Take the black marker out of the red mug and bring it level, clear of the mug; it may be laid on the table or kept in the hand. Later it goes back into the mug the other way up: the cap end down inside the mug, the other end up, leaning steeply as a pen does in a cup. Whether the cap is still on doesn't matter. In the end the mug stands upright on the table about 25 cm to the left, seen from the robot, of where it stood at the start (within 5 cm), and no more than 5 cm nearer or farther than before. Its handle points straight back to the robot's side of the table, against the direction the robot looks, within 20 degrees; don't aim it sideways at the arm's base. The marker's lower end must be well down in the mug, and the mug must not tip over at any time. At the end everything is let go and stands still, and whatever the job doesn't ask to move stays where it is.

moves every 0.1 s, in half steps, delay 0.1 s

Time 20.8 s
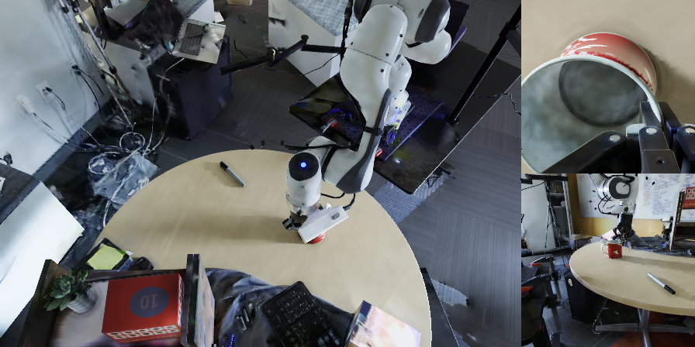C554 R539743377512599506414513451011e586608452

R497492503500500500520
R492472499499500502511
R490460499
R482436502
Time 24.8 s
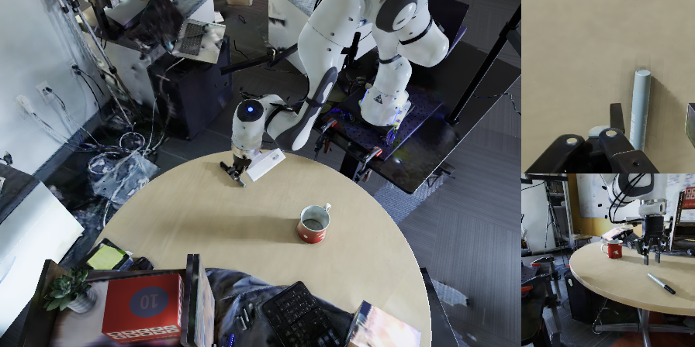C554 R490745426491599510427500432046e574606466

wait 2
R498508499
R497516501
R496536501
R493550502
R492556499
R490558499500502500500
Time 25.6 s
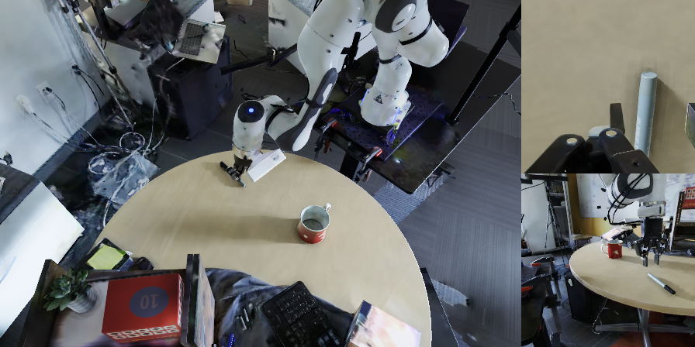C554 R490748427491599510427500432046e573607466

R489554496
R486546493
R484540490
R482532490
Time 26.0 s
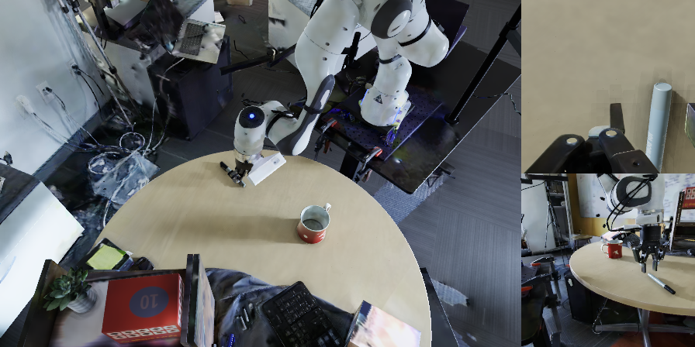C554 R491754429492599511426501432046e571610465

R481530489499502502491
R481532489499502502491
R481530489499502502493
R481528489
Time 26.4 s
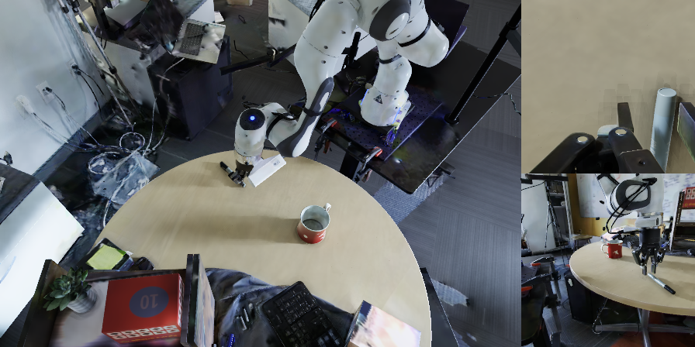C554 R491755429491599511426501433036e571611464

R479526488
R479524488
R479520488
R481520489
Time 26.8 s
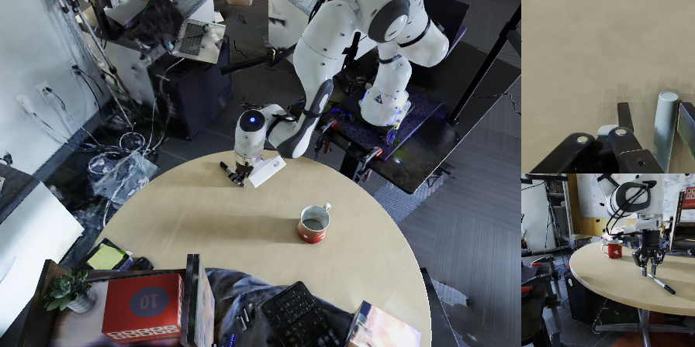C554 R491757429491599511426501433036e570612464

R481518489
R481518489
R484516492
R487514493
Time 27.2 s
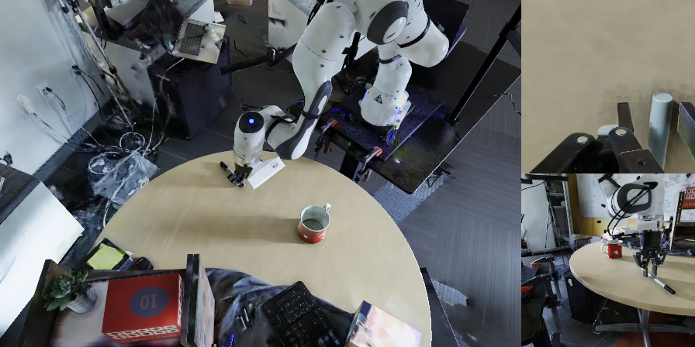C554 R490758428491599511426500433036e569613463

R493508495
hold
hold
R506500502
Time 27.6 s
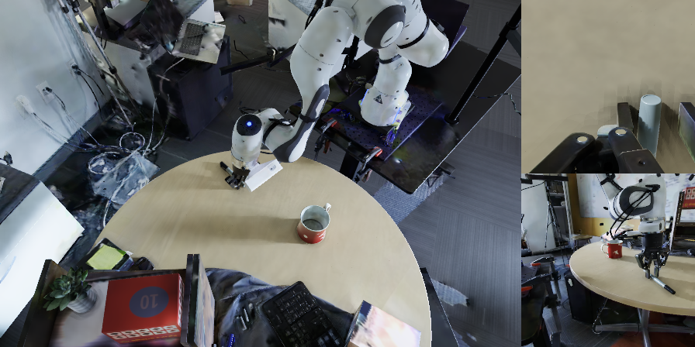C554 R488759427490599510426500433036e568615462

R505500504
R505500504
R506500502
R506500502
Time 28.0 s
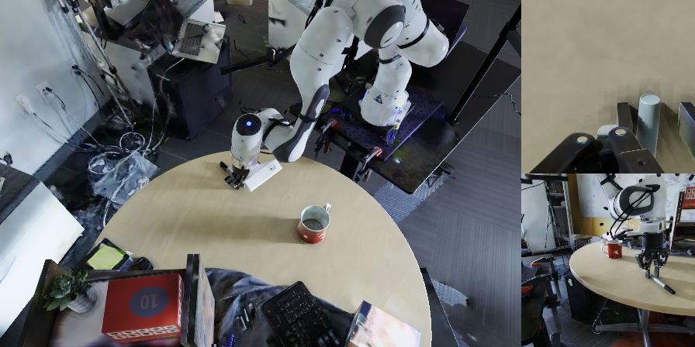C554 R488759427490599510425500433036e568615462

R506500502
R506500502
R506500502
R506500502501498498464
R506500502501498498464
R506500502501498498466
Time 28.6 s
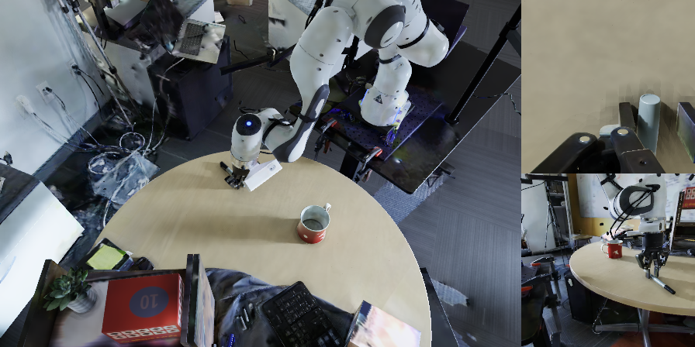C554 R488759427490599510425500434024e568615462

R508496503501498498476
R508496503501498498486
R508496503501498498487
R508496503501498498487
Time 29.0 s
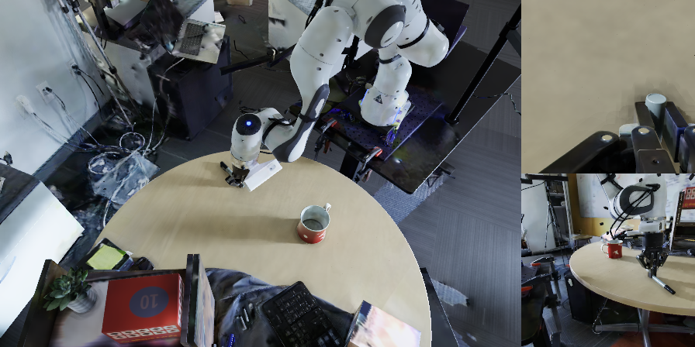C554 R488759427491599510425500433013e568615462

R508496503501498498487
R508496503
R508496503
R508496503
R508496503
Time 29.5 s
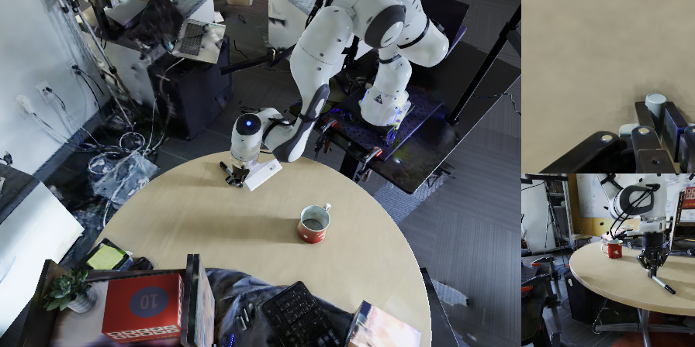C554 R488759427491599510426500433013e568614462

R508490503
R506482502
R510456497499500497490
R512430489495498496490
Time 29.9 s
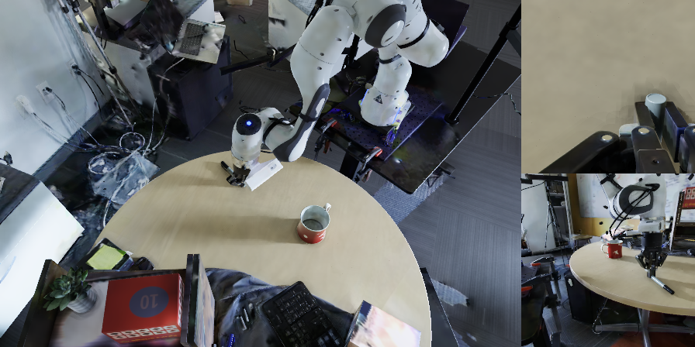C554 R490758428492599511426501433013e569613463

R526396475490496492490
R540370465484494486490
R561356454478492477490
R574354448472490471490
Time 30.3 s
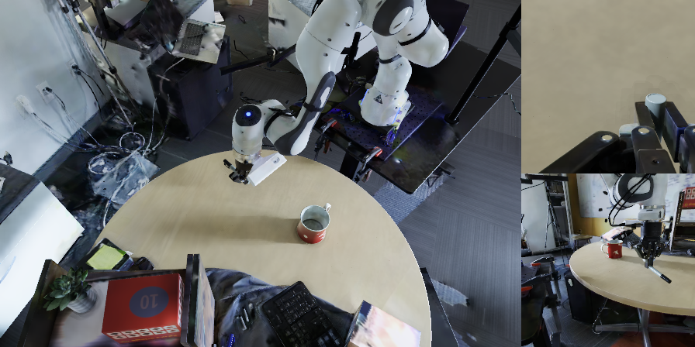C554 R495745422499600506428503431013e573606468

R586362441469488468490
R594372438469486468490
R600386434470486466490
R602396428470486466490
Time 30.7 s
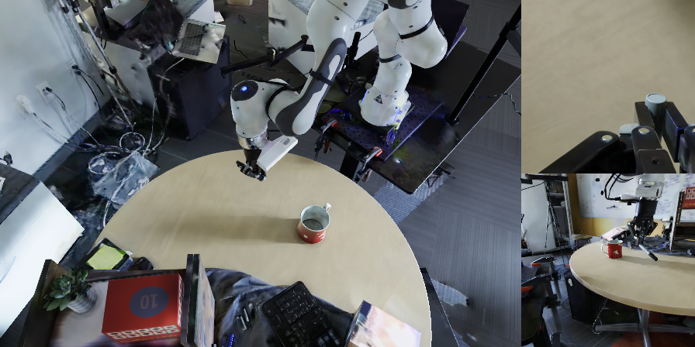C554 R508728413516598493433505426013e579597475

R603404426470488466490
R601410425470488466490
R601414423470488466490
R600418421469490468490
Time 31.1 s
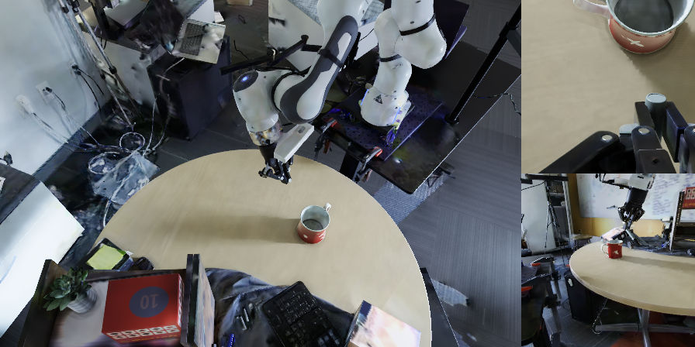C554 R528714400537591480441506420013e584592478

R599426418469490468490
R600432416470490466490
R600450416473492469490
R596466415476492472490
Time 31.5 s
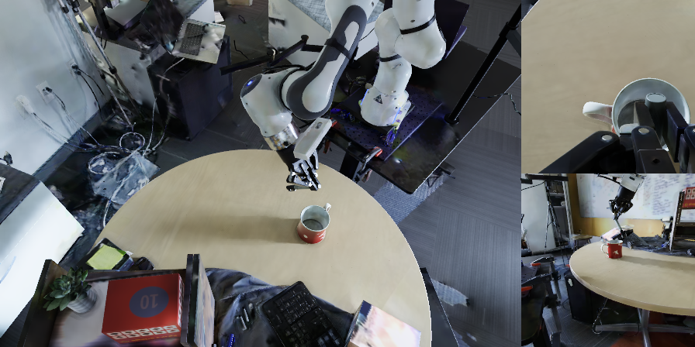C554 R547704387555578470448503415013e586591479

R580492424482496479490
R568514435486498485490
R540528453493500489490
R516536466
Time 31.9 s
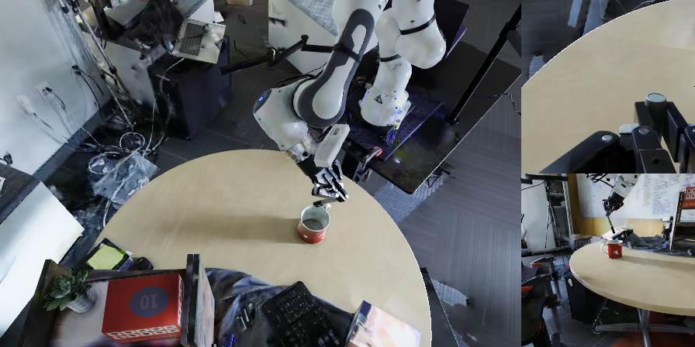C554 R564700377565567466453501412013e586591477

R493530476
R479520482501508504490
R471512486501508504490
R471508486500508506490
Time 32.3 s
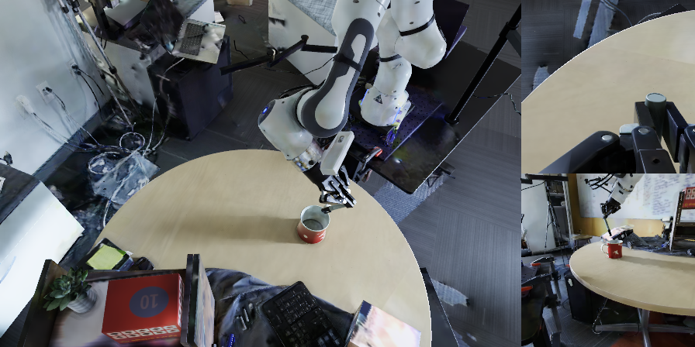C554 R568703375568565466454501411013e585593475

R471508486501508504490
R471508486501508504490
R477506488501506504490
R482504491
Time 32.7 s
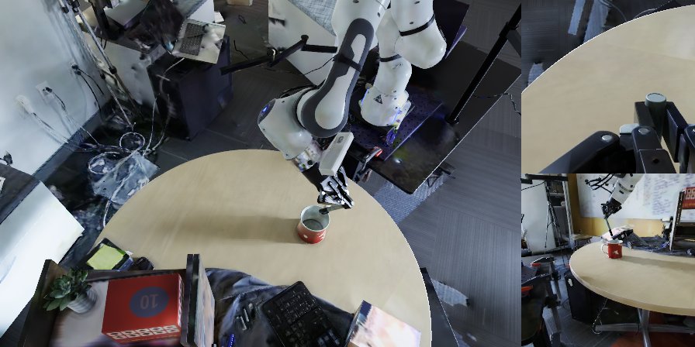C554 R566704374566566465453500412013e585593475

R487502493
R491502495
R495502496
R498500499
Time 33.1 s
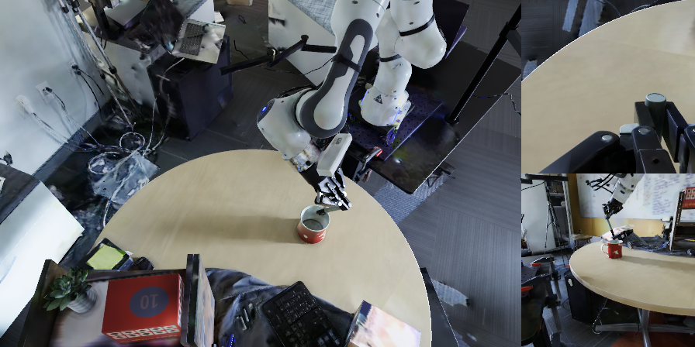C554 R565704373565567464452499412013e584593475

hold
hold
hold
hold
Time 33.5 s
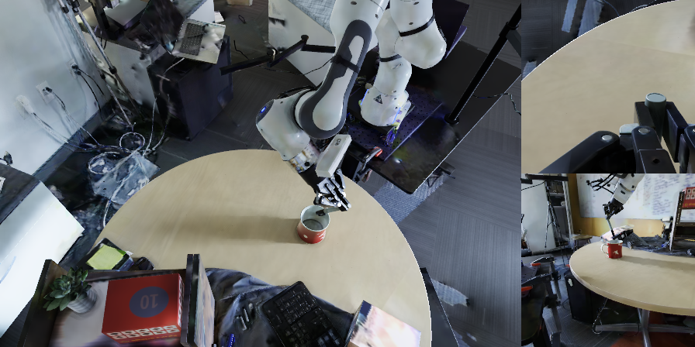C554 R564705373565567463451500413013e584594474

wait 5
R499510504
R498520506
R490548509
R485576512
R481602512
R479616512
R478612509
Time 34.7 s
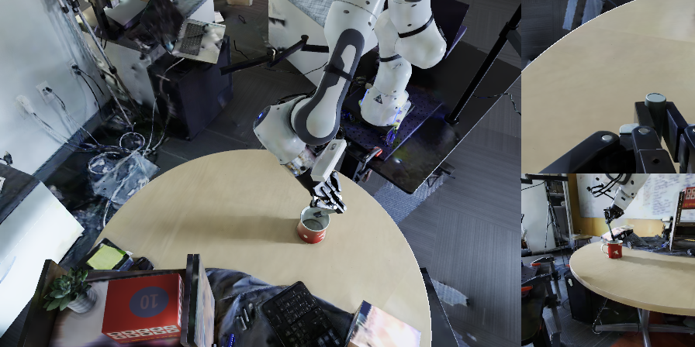C554 R563713375565566464450502413013e580597473

R477602505
R478580501
R482560498497496503490
R487542495496496505490
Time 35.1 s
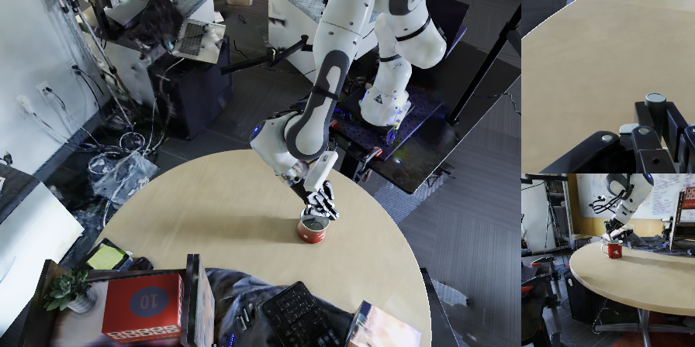C554 R561726377566566464450503414013e575603469

R489530496496496505490
R491520497498496506490
R492514497498496506490
R492512497498496506490
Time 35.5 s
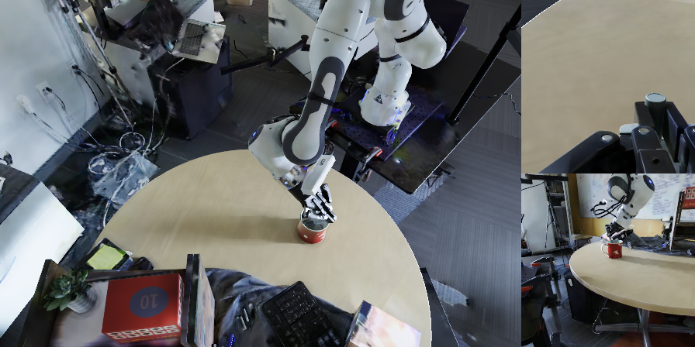C554 R560729376566565463450503414013e573605468

R494512498498496506490
R494512500498496506490
R496512499
R496508499
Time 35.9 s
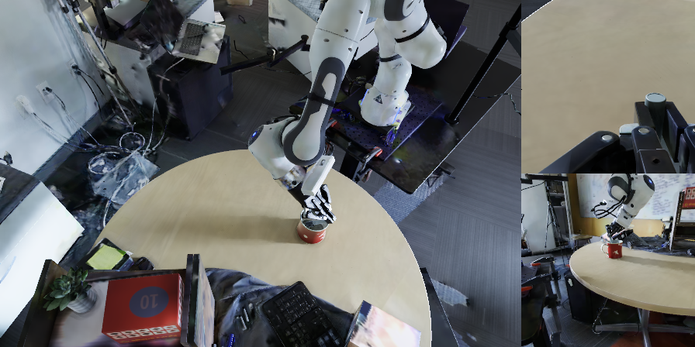C554 R559730376566566464451501413013e573605468

R498506499
hold
hold
hold
